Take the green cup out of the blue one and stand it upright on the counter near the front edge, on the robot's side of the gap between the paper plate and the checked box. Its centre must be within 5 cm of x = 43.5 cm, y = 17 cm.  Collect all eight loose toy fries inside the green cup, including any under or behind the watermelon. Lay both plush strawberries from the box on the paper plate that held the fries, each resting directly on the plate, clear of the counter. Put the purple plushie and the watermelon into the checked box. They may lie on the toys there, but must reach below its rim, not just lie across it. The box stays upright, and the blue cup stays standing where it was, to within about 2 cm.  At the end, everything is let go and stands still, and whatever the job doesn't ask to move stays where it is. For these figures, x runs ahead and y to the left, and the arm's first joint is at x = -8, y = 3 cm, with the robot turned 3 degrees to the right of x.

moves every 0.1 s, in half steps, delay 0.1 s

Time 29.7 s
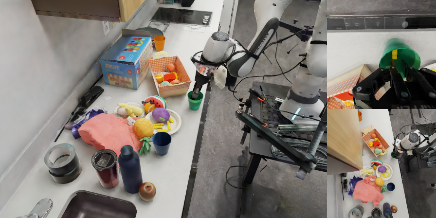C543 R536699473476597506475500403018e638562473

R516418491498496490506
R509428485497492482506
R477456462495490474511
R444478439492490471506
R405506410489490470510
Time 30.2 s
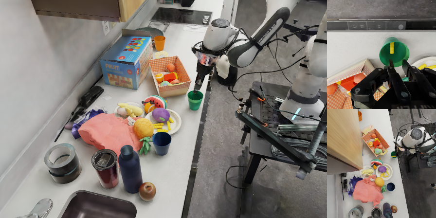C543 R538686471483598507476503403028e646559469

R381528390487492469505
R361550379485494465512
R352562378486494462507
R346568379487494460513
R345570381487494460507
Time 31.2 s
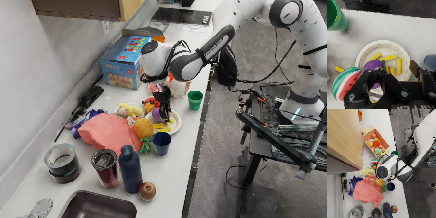C543 R504695433520598499487502401057e601591468

R452522486494502492500
R473522494496500495500
R484520498
R490520498
R493518499498498494500
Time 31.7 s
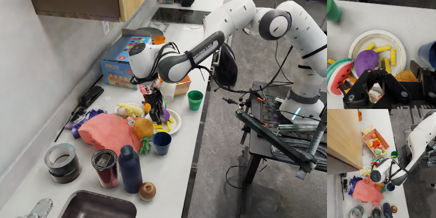C543 R497695431522597497485500401058e594602465

R490516498
R488510498
R491502499
R494496501
R498492501
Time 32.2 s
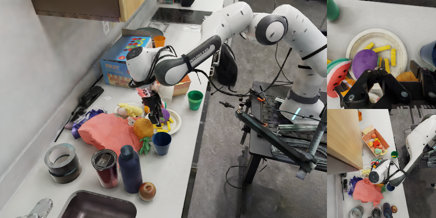C543 R496698431525597497486500401058e593606464

R502494499
R504496498
R506500498
R506500498
R504500500
R504500500
R504500500
R504500500
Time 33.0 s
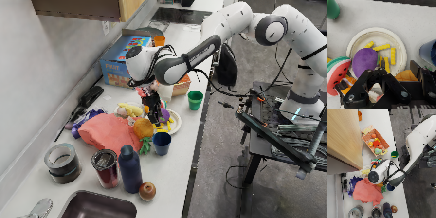C543 R495697431524597496486500401058e592606464

R504500500
R504500500
R504498500
hold
hold
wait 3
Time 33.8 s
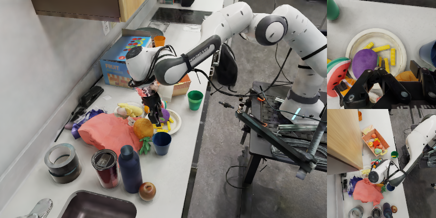C543 R496698431525597496486500401058e593606464

hold
hold
hold
hold
hold
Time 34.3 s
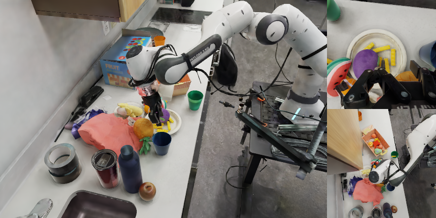C543 R496697431525597497487500401058e593605465

R498508501496500511476
R499514503491502519476
R507532506488500523463
R519544505487500521472
R524548501491498515481
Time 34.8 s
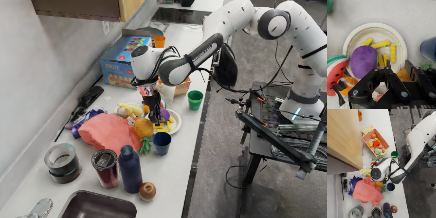C543 R494701432516598492485495401033e595601467

R525548493494498507490
R519530488
R508512483
R502498484
R496492486
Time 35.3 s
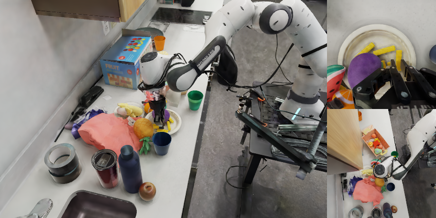C543 R498709433513599490485492401018e597597470

R496490486
R496492486
R499506487
R501520491
R502532495
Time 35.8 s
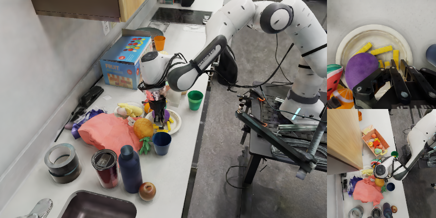C543 R498708431512599489486491401018e597597470

R501540497
R497532497
R493526499
R489518500501500502483
R489516500501500502483
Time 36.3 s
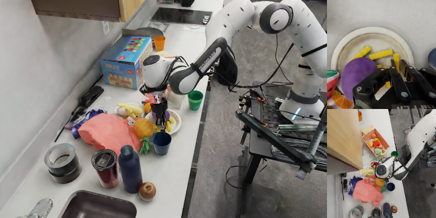C543 R499711430512599489486491401017e597597470

R490514502503500501485
R490514502503500501490
R490514502503500501491
R493516499
R493514499
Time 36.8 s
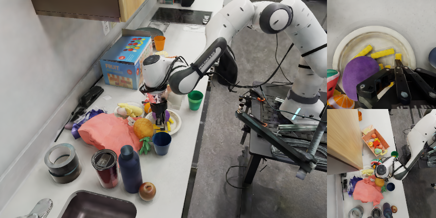C543 R499711431511599489486490401001e597597470

R493514499
R493514499
R493512499
R493512499
R493512499
R493512499
R494508501
R494502501
R494502501
R494502501
R494504501
R494504501
R494504501
R494504501
R496502502
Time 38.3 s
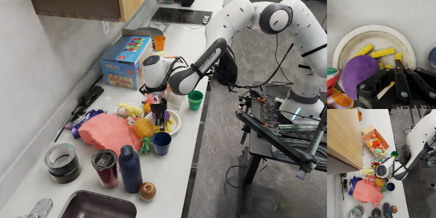C543 R498711430511599490487491401001e597598470

R496502502
R496502502
R498502501
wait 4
R501494502
R501486502
R501476502502500495514
R501466502503500492510
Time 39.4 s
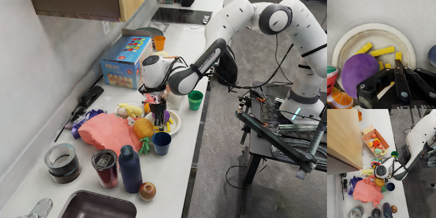C543 R497711430510599489486491401002e596598470

R497444499507500486539
R494426496511500480531
R491422493511500480540
R486430493509500481539
R489452494505500487531
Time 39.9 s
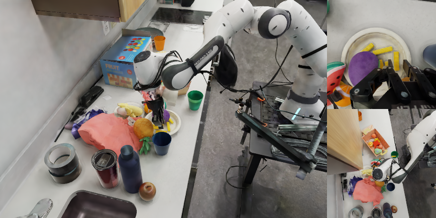C543 R497703430520598494486497401034e595601467

R490474498503500492522
R494486501502500495514
R497486503501500497506
R501482502
R503478501
